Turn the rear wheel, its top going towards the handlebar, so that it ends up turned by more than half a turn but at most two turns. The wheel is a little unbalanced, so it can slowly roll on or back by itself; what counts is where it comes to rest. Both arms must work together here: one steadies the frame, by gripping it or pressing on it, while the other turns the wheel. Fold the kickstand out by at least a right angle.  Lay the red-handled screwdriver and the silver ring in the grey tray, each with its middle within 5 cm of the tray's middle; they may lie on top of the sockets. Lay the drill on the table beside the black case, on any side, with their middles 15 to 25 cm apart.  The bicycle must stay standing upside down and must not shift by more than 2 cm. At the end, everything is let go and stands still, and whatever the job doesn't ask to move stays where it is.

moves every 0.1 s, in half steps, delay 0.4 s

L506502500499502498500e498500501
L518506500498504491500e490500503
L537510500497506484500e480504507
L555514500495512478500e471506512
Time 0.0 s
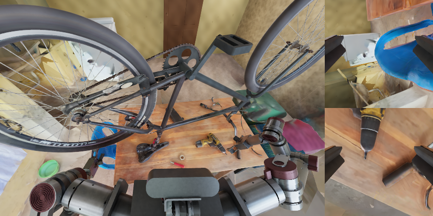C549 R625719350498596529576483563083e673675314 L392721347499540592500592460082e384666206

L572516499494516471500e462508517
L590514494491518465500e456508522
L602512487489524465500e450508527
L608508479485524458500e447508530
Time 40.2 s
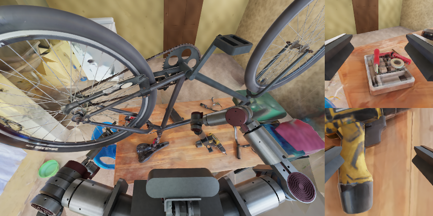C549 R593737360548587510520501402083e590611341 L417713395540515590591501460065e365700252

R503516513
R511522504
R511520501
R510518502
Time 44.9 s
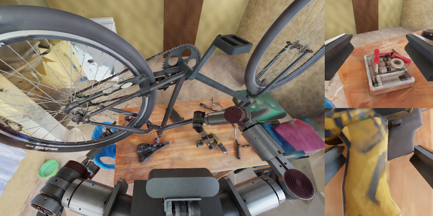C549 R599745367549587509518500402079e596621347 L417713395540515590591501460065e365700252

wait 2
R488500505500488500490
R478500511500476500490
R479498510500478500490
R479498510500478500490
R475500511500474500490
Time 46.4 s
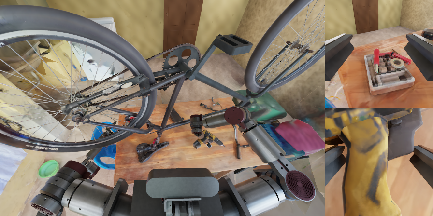C549 R589743372541587526554500416078e592617344 L417713395540515590591501460065e365700252

R475500511500474500490
R479500510500478500490
R479498510501478502490
R475498511500474500490e512502505
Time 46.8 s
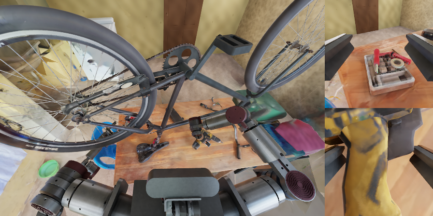C549 R585743374537587532566500425078e592617344 L417713395540515590591501460065e365700252

R479498510500480500490e515508508
R481502508501480502490
R477500509500474500490
R479498510500478500490
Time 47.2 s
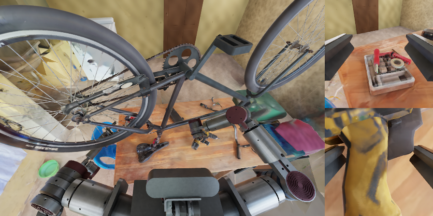C549 R579743376530587540580499441078e591615344 L417713395540515590591501460065e365700252

R481500511501480502490
R476500512500474500490e515502505
R479498510500478500490e515504505
R482500510501480502490
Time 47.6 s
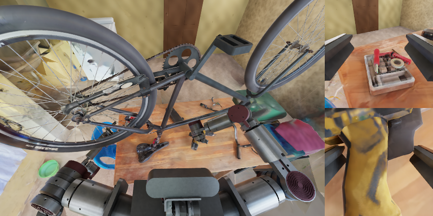C549 R575743378523587543588500453078e593616344 L417713395540515590591501460065e365700252

R475500511500474500490
R479498510500480500490
R481498511501480502490
R476500512500474500490
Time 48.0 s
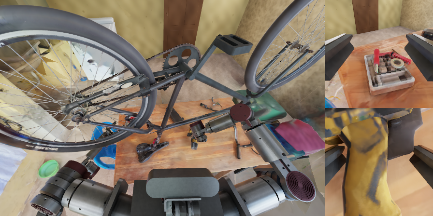C549 R571743380516587547595500468078e595615345 L417713395540515590591501460065e365700252

R479500510500480500490
R481500508501480502490
R475498511500474500490
R479498510500480500490
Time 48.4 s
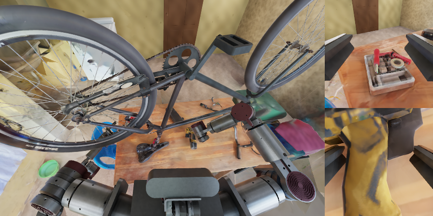C549 R566744382507587549599500486078e596614345 L417713395540515590591501460065e365700252

R479500510501480502490e518502506
R476500512500474500490e521500506
R482500510498480501490
R481498508500480503490
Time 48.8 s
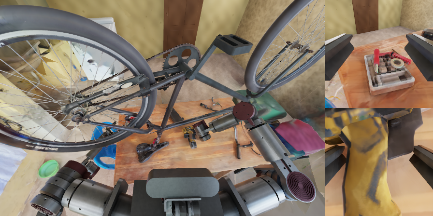C549 R560743384498587549600500504078e599613345 L417713395540515590591501460065e365700252

R475498511501476502490
R479500510500480500490
R481504508500480500490
R477508509500476500490
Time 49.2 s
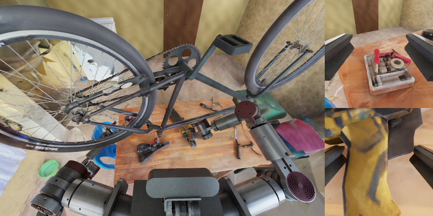C549 R556744386490587548598500520078e602613346 L417713395540515590591501460065e365700252

R487506506498486501490
R496514501
R498524501500498500490
R497530500
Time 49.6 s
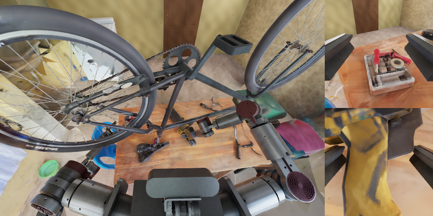C549 R553744388482587546593499537078e604613346 L417713395540515590591501460065e365700252

R497520500
R499514498
R499510498
R499506498500500500514
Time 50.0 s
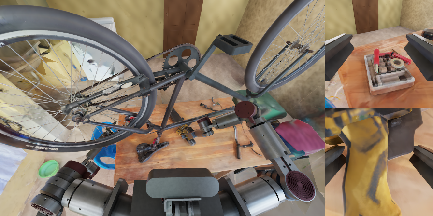C549 R552748389480587545591500541078e604616347 L417713395540515590591501460065e365700252

R499502498501500502505
hold
hold
hold
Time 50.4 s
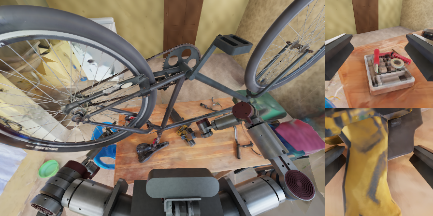C549 R551751389480587545591500541078e604619348 L417713395540515590591501460065e365700252

hold
R505474485
R512446471
R515430469
